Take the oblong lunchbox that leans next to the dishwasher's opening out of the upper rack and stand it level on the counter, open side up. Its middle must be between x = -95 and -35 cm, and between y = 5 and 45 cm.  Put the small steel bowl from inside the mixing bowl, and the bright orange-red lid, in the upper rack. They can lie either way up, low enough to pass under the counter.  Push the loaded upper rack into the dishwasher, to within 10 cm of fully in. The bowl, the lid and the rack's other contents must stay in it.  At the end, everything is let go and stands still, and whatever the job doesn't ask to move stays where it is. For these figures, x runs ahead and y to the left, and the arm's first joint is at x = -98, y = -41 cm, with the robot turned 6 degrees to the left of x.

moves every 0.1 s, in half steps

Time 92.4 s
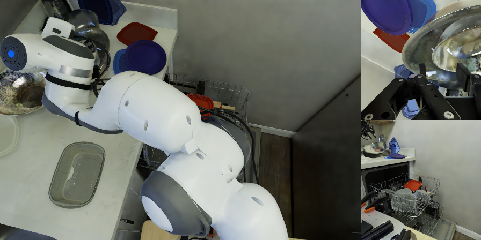C563 R421654399506573568409532474046e509598278

R483558598502514520500
R482564589503510516500
R482564578504508514500
R480556563505504510500
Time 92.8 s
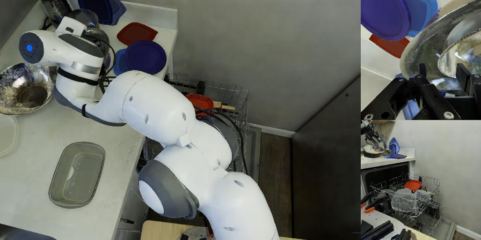C563 R423662408506574567406527478046e506607283

R480550552506502508500
R481542542506502506500
R481532536506500506500
R483526532507500504491
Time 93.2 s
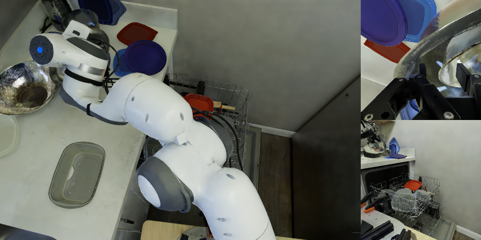C563 R423670413505575566405525479044e505614286

R482522528507500504491
R483522526506500502494
R483518524506500502500
R483518524506500502491
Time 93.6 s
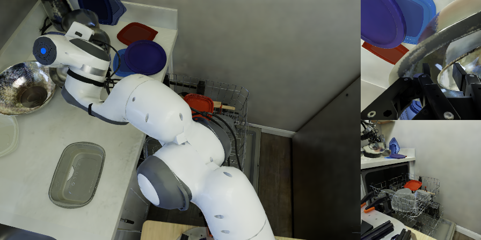C563 R423672414505575566405524480035e504616287

R483520524506500502491
R485522525506500502494
R484518522506498500500
R485512520508498501500
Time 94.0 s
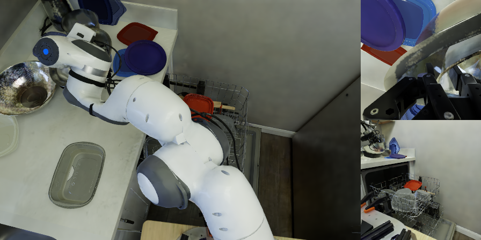C563 R423675415505575566405524480027e504618288

R483508518508498501500
R483504518508498501500
R484502516506498500500
R484502516506498500500
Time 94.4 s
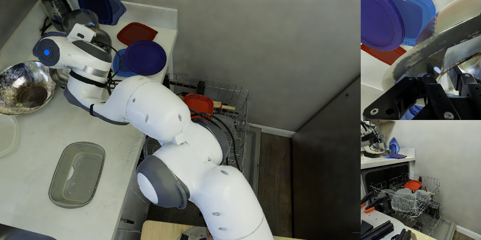C563 R422675416505574567405524480027e504619288

R485502514506500500500
R489500513
R494496511
R499494508
